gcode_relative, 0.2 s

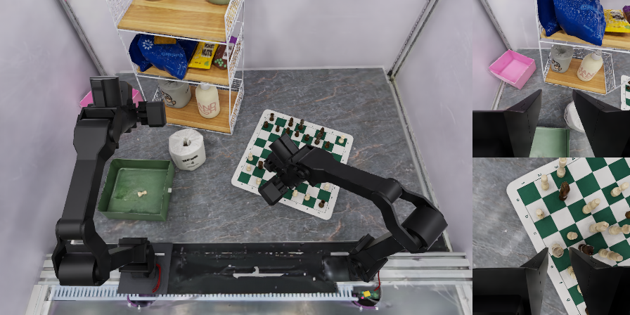R 241 -92 68, 26 22 -94, 66 -75 1, 27. L 353 307 286, 76 2 -65, 3 -100 0, 39. Camera -172 13 946, 49 3 -87, 1 -100 -3

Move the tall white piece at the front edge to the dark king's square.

T1 G91 G1 X-0.8 Y-1.0 Z-11.4 A0.0 B0.0 C0.0 S26.5
T2 G91 G1 X0.0 Y0.0 Z0.0 A0.0 B0.0 C0.0 S40.1
